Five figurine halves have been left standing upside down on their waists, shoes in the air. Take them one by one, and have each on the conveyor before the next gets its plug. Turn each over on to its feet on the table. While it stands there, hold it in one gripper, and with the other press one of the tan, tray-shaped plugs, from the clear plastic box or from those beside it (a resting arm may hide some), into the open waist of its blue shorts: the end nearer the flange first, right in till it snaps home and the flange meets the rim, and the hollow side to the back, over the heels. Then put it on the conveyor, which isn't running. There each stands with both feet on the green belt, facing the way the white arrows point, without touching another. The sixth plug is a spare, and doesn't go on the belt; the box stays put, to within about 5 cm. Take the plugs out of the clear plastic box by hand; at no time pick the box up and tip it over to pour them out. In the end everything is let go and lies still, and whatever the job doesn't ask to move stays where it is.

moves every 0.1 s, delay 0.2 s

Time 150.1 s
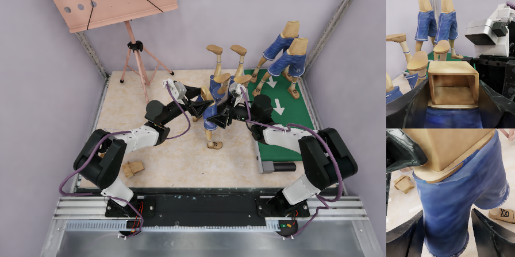C560 R508662360404501529528526592058 L508639368584468543546501411057

L503500502
L503500502
L502500501
hold
hold
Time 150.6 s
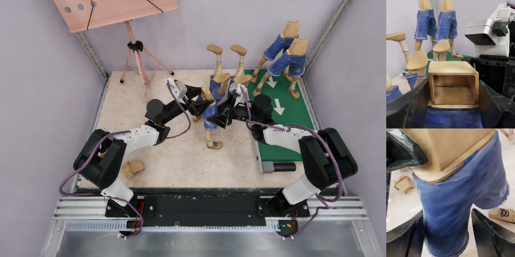C560 R509662361404501529528526592058 L508639368585469543546500411057

hold
L500499500501500500514
L500498501500500499513
L500498501500500499512
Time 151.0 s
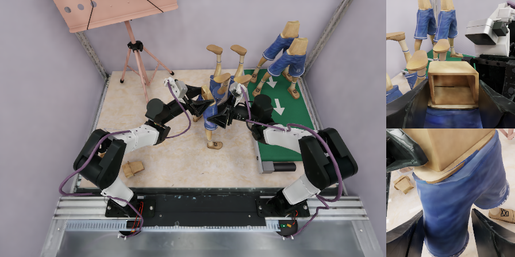C560 R509662361404501530529526592058 L508639368585470543546500411057

L500497500
L495496496499501499500
L491496493498502500500
L478488487
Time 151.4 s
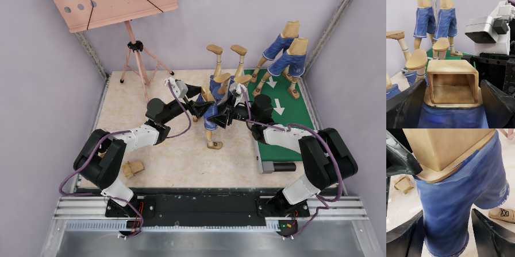C560 R509662361404501530529526592058 L509639368585471543545500411069

L467479481
L464478481500499498500
L469483483500499498500
R500491501 L484499490497500499500
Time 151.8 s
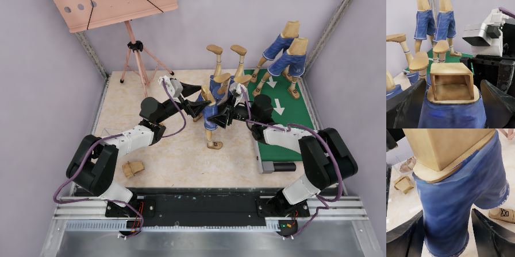C560 R509662361404501530529526592058 L505636366586471542544501410069

R500484501502500500490 L493512496494501500500
R503477501501502500490 L497518500492501500500
R505470501501504500490 L498517500493501500500
R512462497501508502490 L498515500493500500500
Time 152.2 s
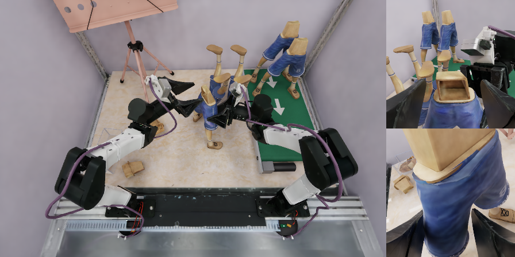C560 R509662361404502530529527592058 L498627362585466541545506411069

R518454495503512503490 L498515501494500500500
R528455491504517504490 L498512501495500500500
R537461487504521504490 L498507501497500500500
R543473485501525503490 L499503501
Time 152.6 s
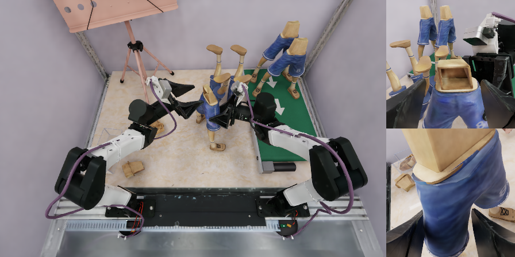C560 R512658358406505534534528590058 L498630362585469542545502411069

R544481486498528503490
R545478490499531503490
R548474494500534504490
R552465502503537505490
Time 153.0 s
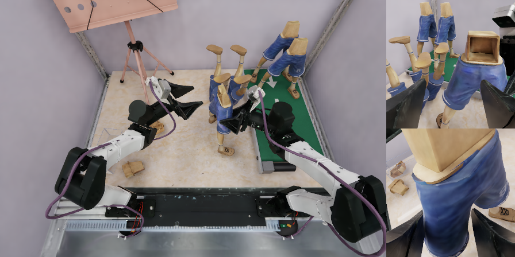C560 R523653351415506552551527582058 L497631362585469543545500411069

R556460507506540506490
R559458516507543508490
R562455523509545509490
R564454533510546510490
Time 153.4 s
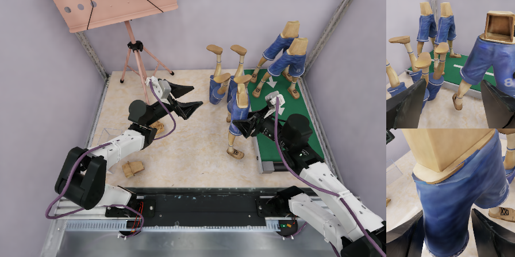C560 R536647348434506575574525563058 L497631362585469543545500411069

R565450539512547511490
R566446544514548511490
R568441547516549512490
R568438549518549512490
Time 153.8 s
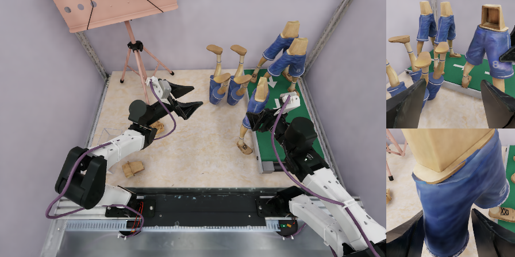C560 R552647355467509594593522530058 L497632362585470543545500411069

R568438548520549512490
R567438544521550511490
R566439541522550511490
R562443537523547510490
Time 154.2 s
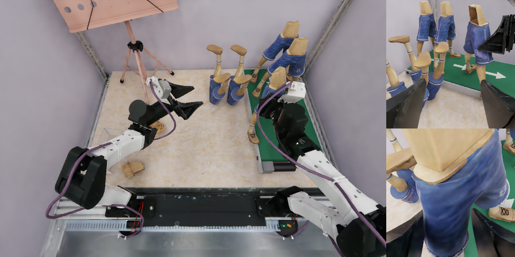C560 R568649370509513599598517489058 L497632362585470543545500411069

R559448534523545510490
R550456531522538509490
R541462530521532509490
R529467526520523508490
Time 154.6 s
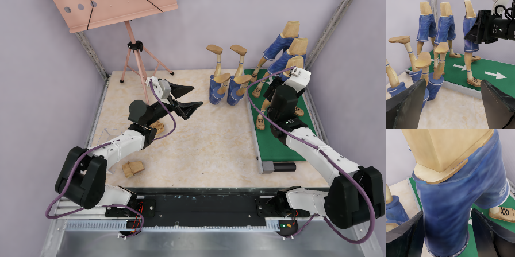C560 R583648383546510588587514453058 L497631362585469543545500411069

R521470522519516508490
R514471516519511507490
R510471512518508507490
R507470509517506507490
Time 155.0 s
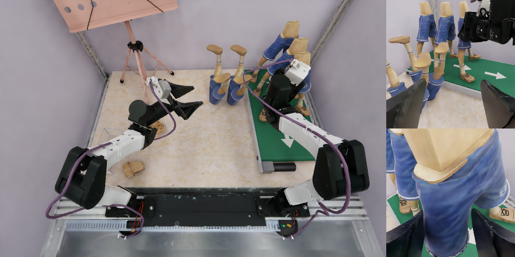C560 R590650390561509579578513438058 L497631362585469543545500411069

R505470507516505507490
R503470506516504507490
R503469505516504507490
R503470505516504507490
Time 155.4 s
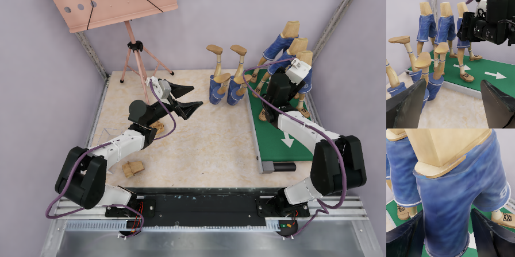C560 R592650392564507576575514436058 L497631362585469543545500411069

R503469505516504507490
R503471504515504506490
R503476502512503505490
R503485500508502503490
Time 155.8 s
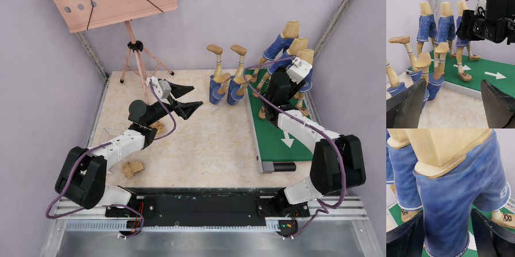C560 R592648393565506576574517435058 L497631362585469543545500411069

R502494499504501501490
R501499499
hold
R500502499
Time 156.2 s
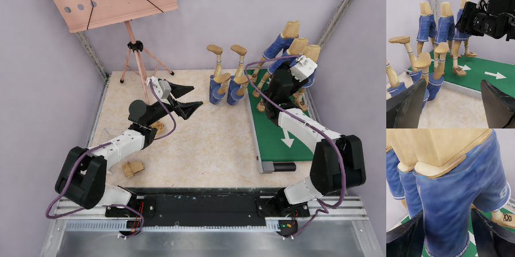C560 R593642394567501574571528436058 L497631362585469543545500411069

R499503499
R499504499
R499504499
R500504499
R500504499
R500503499
R500504499
R500504499
R500504499
R500503499
hold
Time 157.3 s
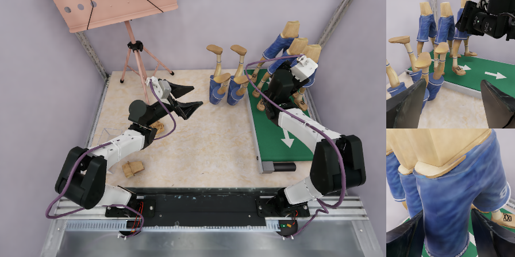C560 R593642394567500574571528435058 L497631362585469543545500411069

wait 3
R500495501504500500490
R501490501509501500490
R501497502510502499490
R501504503510503499490
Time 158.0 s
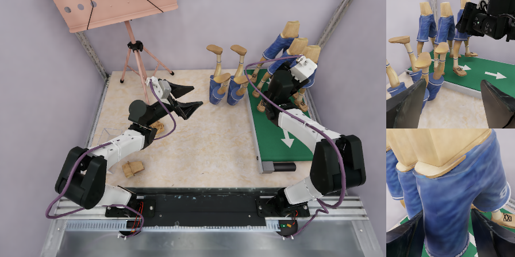C560 R593643393567500574571527435058 L497631362585469543545500411069

R500514505507503499490
R499524506503503498490
R499525505
R499521503501501499490
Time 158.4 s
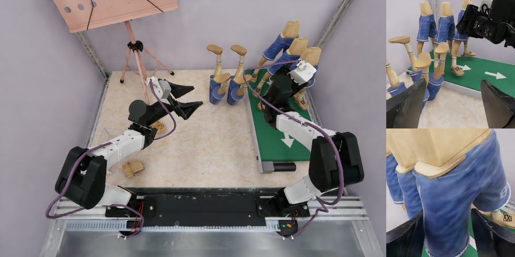C560 R594644393568495573571530436058 L497631362585469543545500411069

R498514502501501500490
R498509502
R498507503
R498507503
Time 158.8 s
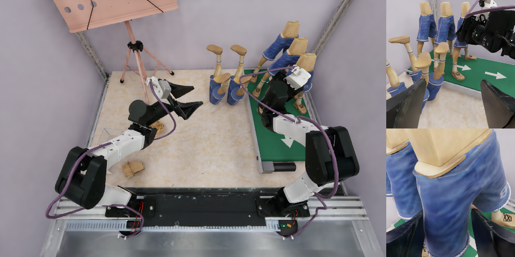C560 R594650394568495573571527435058 L497631362585469543545500411069

R498507503
R498506503
R498506503
R498506503
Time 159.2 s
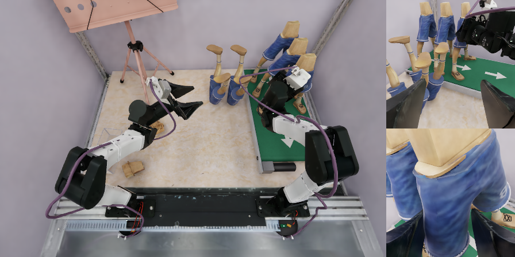C560 R594651394568494573571528435058 L497631362585469543545500411069

R498506502
R498506502
R498505502
R499505502
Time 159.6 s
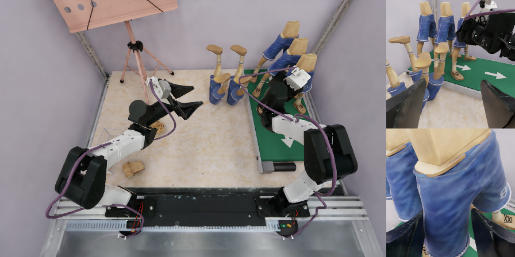C560 R594651394570493571570529435058 L497631362585469543545500411069

R499506501
R499505501
R499505501
R499505501
R499505501
R499505501
R499505501
R499505501
R499505501
R499505501
R499505501
R499505501
R499504501
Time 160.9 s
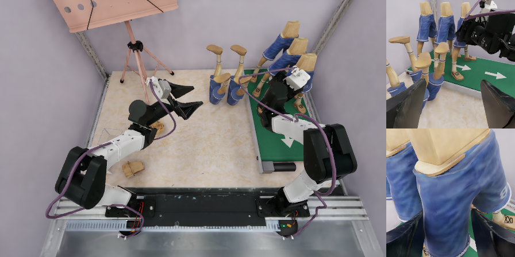C560 R594651394570493571570530435058 L497631362585469543545500411069

R499504501
R502494499501501501528 L503511507494499504495
R505484497505502501528 L507523513487498508495
R505484497505502501527 L513527522483497513500
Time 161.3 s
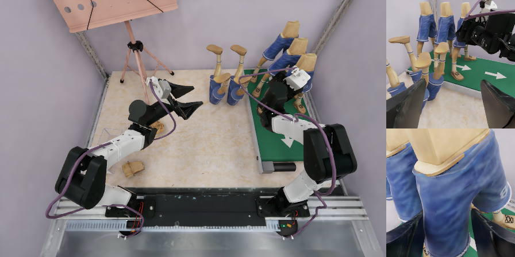C560 R594651394570493571570530435057 L497631362585469543545500411069

R505481496505502500500 L517523530482496516500
R501482493504502499500 L520514535485495517500
R498483490503501499500 L521511535486495518500
R492483482502500499500 L519515534487494520500
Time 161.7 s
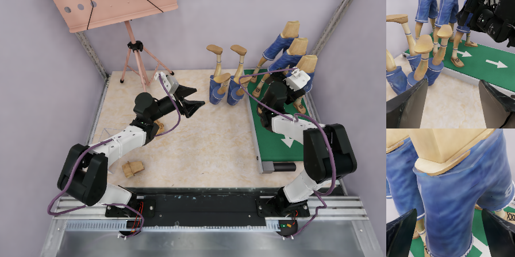C560 R594652394570494572569532435085 L501638367587485547546494412065

R487484474501499500500 L518518533487494522500
R480484466501497502500 L518518531488494523500
R477484464502496503500 L518516530490495524500
R465479472506489510500 L520511528493496521500
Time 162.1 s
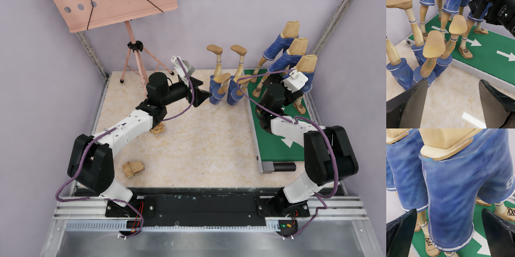C560 R590653392567496574572531437085 L508639378586504550551493414065

R453476481509483516500 L521506527495498518500
R449465499512478522500 L518501521497499512500
R448456513513475526500 L515496517499499507500
R465456523512482521500 L507496508500499504500
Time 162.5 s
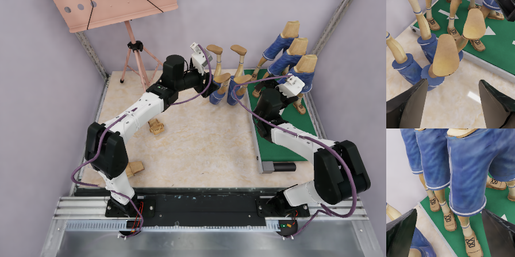C560 R577649386556500583576541449085 L516641388583522552554497416065

R479458524510488516500 L503493503
R492473515506494508500 L501491500
R499485507503498503500 L502488501
R504486501503500500500 L502487501
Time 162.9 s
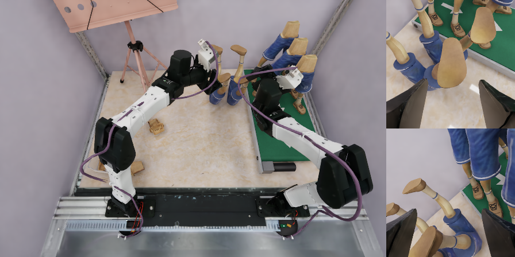C560 R565640392539502592572561468085 L518643391581528552554498416065

R507481499505502500500 L503487501503500499500
R507479499506502499500 L502488501503500499500
R508478499506503499500 L502493500
R508478499506503499500 L501497500
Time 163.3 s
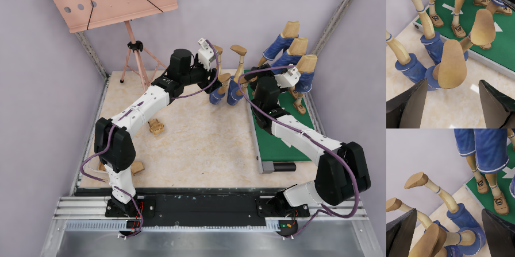C560 R563642394536505593572562468085 L518642391581528552555499416065

R506479498506502499500
R505482498505502499500
R504487497503501499500
R503491497
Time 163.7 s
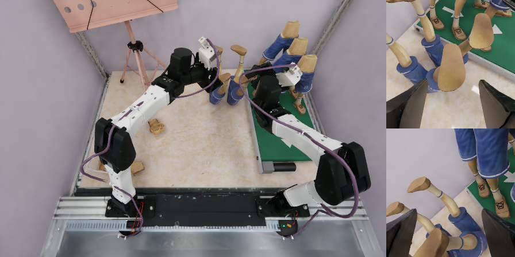C560 R564640394537503593572562469085 L518640391581527553555500416065

R502494498
R501499499
hold
R500503500
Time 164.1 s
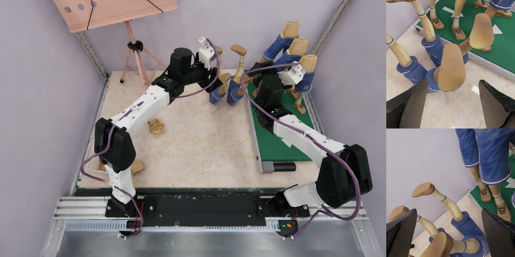C560 R565636393538500593572563471085 L518640391581527553555500416065

R500503500
R499503500
R499503500
R500503500
R500503500
R499503500
R500503500
R499503500
R500503500
R500503500
R500502500
hold
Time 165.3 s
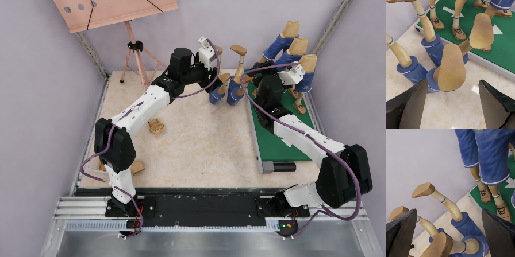C560 R565636393538500592572563470085 L518640391581527553555500416065

hold
L504501503501501499500
L508502506
L514509510
L520517513
L523523513
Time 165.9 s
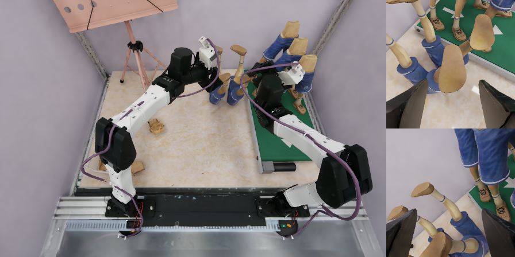C560 R565637393538500592572562470085 L519640392581526553555500416065

L524524514
L522520514
L520516514502499498500
L516509511502499497500
